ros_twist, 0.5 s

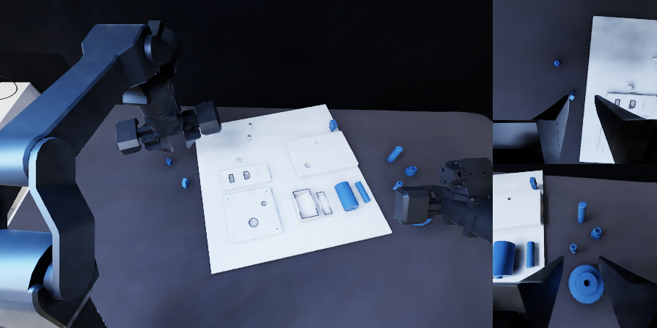R 352 -255 73, 70 7 -71, 9 -100 0, 43. L 418 244 117, 12 4 -99, 32 -95 0, 32. Camera 118 70 538, 52 6 -85, 5 -100 -4

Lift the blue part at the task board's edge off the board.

right_twist: {linear: {x: 0.111, y: 0.046, z: 0.022}, angular: {x: 0.00, y: -0.12, z: 0.06}}
right_gripper: {position: 0.043}
left_twist: {linear: {x: 0.000, y: 0.000, z: 0.000}, angular: {x: 0.00, y: 0.00, z: 0.00}}
left_gripper: {position: 0.032}
